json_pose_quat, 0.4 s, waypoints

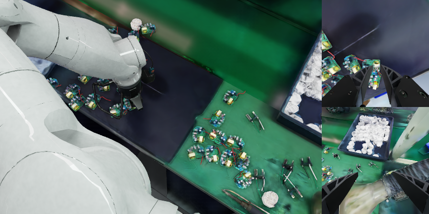R 357 -316 229, 53 14 -83, 25 -97 -1, 89. L 264 396 44, 1 -1 -100, -50 -87 0, 30. Camera 39 141 805, 31 20 -93, 55 -83 0
{"right": {"position": [0.357, -0.316, 0.229], "rotation": [0.039, -0.950, -0.118, -0.286], "gripper": 0.089}, "left": {"position": [0.264, 0.396, 0.044], "rotation": [0.003, 0.966, -0.257, 0.008], "gripper": 0.030}}

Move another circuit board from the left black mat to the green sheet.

{"left": {"position": [0.262, 0.398, 0.020], "rotation": [0.001, 0.965, -0.260, 0.001]}}
